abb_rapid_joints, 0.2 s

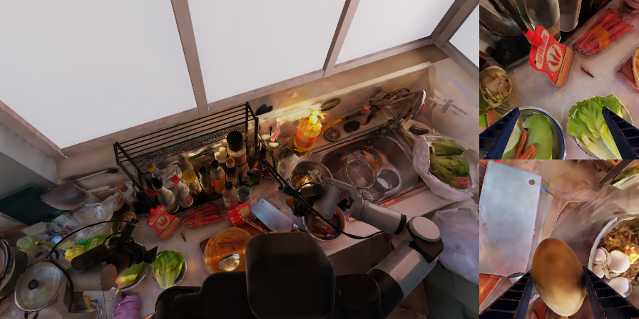R joints -52 -68 51 -120 -64 70 -86, 378 -183 126, 28 23 -93, 85 -51 13, 58. L joints 46 55 50 -132 88 67 114, 237 417 202, 51 -20 -84, -40 -92 -2, 103. Camera 40 55 1202, 46 -1 -89, -5 -100 -2
T_ROB_R: MoveAbsJ [-52.2,-68.5,51.4,-120.2,-64.5,70.1,-86.1], vmax, fine, tool0;
T_ROB_R: g_MoveTo 57.8;
T_ROB_L: MoveAbsJ [45.8,54.8,50.2,-132.2,88.0,67.4,114.1], vmax, fine, tool0;
T_ROB_L: g_MoveTo 103.4;

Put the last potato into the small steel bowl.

T_ROB_R: MoveAbsJ [-48.9,-73.0,50.2,-122.6,-65.2,69.7,-81.7], vmax, fine, tool0;
T_ROB_R: g_MoveTo 16.8;
